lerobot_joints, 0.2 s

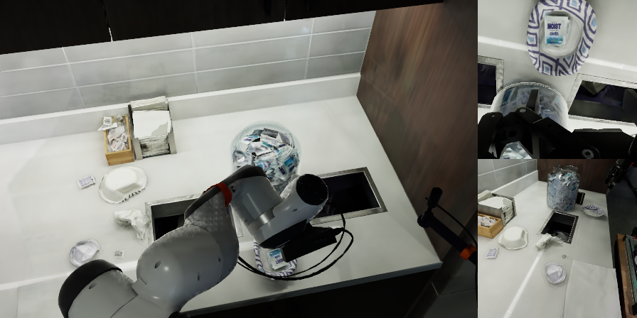R joints -41 -27 -9 -152 20 131 -78, 312 -279 204, 32 10 -94, -28 96 1, 88. Camera -359 -95 1322, 63 -8 -77, -13 -99 0
{"j1.pos": -40.9, "j2.pos": -27.5, "j3.pos": -9.1, "j4.pos": -151.6, "j5.pos": 19.9, "j6.pos": 131.4, "j7.pos": -78.3, "grip.pos": 100}

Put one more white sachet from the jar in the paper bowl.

{"j1.pos": -40.8, "j2.pos": -27.8, "j3.pos": -9.2, "j4.pos": -151.8, "j5.pos": 20.3, "j6.pos": 131.8, "j7.pos": -78.5, "grip.pos": 100}
